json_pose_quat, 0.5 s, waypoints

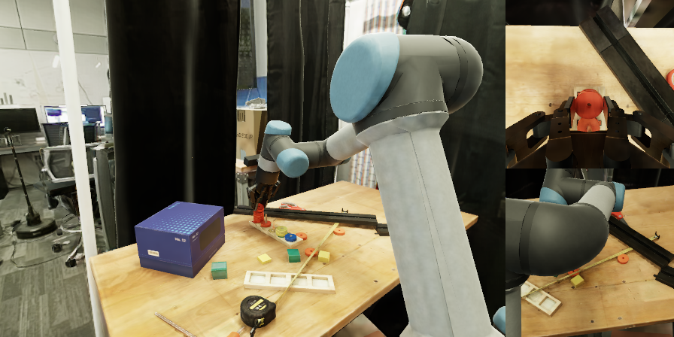R 700 -162 82, 34 -4 -94, -10 -99 0, 33. Camera 52 474 444, 71 -66 -25, -69 -73 -3
{"arm": {"position": [0.700, -0.162, 0.082], "rotation": [0.009, 0.983, -0.051, 0.173], "gripper": 0.033}}

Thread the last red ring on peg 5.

{"arm": {"position": [0.706, -0.162, 0.078], "rotation": [0.004, 0.997, -0.054, 0.062], "gripper": 0.017}}
